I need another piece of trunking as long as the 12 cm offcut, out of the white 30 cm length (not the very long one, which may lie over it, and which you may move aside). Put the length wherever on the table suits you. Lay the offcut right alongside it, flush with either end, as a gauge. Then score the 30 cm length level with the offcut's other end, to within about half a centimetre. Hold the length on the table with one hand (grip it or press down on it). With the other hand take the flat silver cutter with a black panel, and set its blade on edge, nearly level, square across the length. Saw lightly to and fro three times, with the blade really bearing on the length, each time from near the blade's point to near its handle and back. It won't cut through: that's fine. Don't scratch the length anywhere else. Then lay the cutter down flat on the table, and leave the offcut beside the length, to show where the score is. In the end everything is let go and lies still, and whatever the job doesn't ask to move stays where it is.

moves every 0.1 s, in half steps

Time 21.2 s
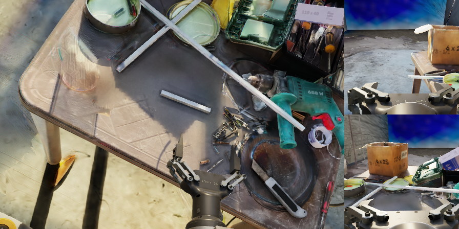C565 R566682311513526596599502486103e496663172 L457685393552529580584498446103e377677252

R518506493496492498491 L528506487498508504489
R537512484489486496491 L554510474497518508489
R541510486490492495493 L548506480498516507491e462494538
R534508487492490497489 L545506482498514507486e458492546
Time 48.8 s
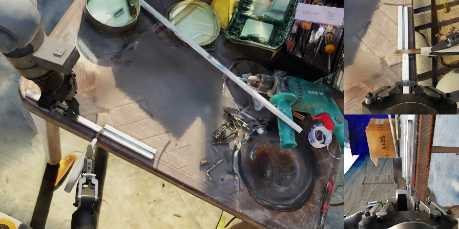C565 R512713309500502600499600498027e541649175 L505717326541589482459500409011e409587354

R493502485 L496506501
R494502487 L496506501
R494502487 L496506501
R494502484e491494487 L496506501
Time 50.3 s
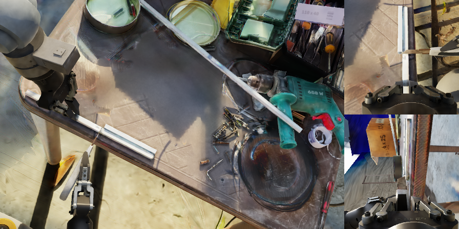C565 R511713306500502600499600498027e539648172 L505717326541589482459500409011e409587354

R508504512 L496506501
R510504515 L496506501
R510502515 L496506501
R510502515 L496506501
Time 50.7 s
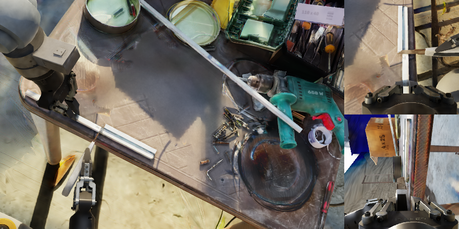C565 R511713308499503600499600497027e540649173 L505717326541589482459500409011e409587354

R510500515 L496506501
R510500515 L496506501
R510500515 L496506501
R509500516 L496506501
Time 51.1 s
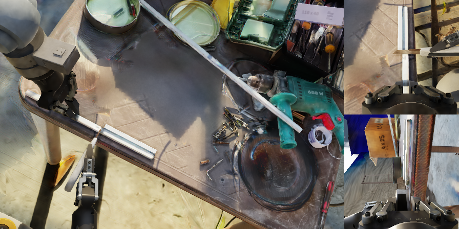C565 R513713310499503600499600497027e540649174 L505717326541589482459500409011e409587354

R509500516 L496506501
R510500515 L496506501
R510500515 L496506501
R509500516 L496506501
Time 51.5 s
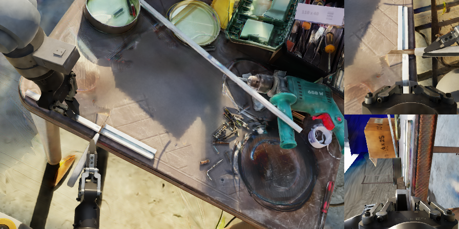C565 R514713313499503600499600497027e540650176 L505717326541589482459500409011e409587354

R509500516 L496506501
R504500505 L496506501
R500500494 L496506501
R498500489 L496506501
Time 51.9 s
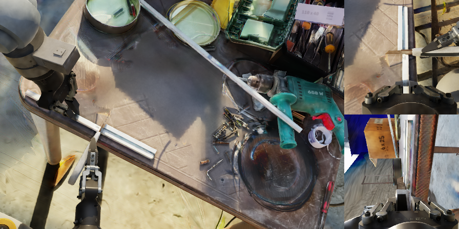C565 R514713313499503600499600497027e540651176 L505717326541589482459500409011e409587354

R497498487 L496506501
R497498487 L496506501
R495500488 L496506501
R495500488 L496506501
